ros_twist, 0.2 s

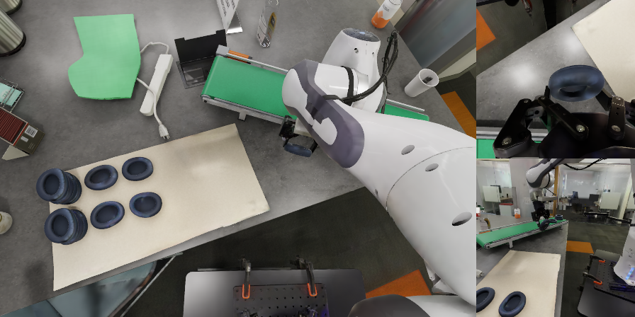R 549 -42 156, -30 6 -95, 25 97 -1, 77. Camera 291 202 818, 32 -9 -94, -1 -100 9

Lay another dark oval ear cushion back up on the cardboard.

twist: {linear: {x: -0.063, y: 0.098, z: -0.030}, angular: {x: 0.06, y: 0.33, z: 0.27}}
gripper: {position: 0.038}
